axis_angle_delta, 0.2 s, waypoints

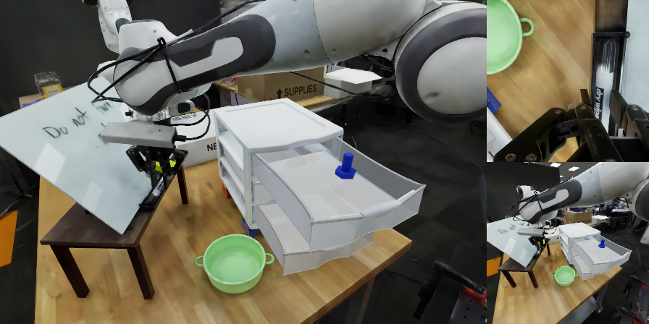R 744 274 233, 5 6 -100, 77 63 8, 28. Camera 204 510 594, 63 -60 -49, -70 -71 -4

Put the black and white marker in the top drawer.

position: 0.8 0.1 0.4; rotation: -0.42 -0.91 -0.02 1.1; gripper: 2.8
